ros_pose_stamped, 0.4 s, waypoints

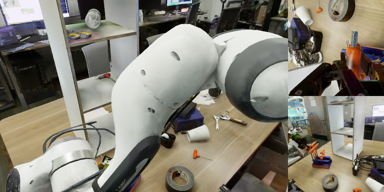R 448 232 246, 11 -74 -66, -25 62 -74, 25. Camera 61 432 836, 65 -54 -53, -63 -77 0
pose: {position: {x: 0.4476, y: 0.2324, z: 0.2457}, orientation: {x: 0.138, y: -0.901, z: 0.411, w: 0.004}}
gripper: {position: 0.0246}

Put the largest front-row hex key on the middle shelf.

pose: {position: {x: 0.4438, y: 0.2306, z: 0.3351}, orientation: {x: 0.146, y: -0.897, z: 0.417, w: 0.031}}
gripper: {position: 0.0000}
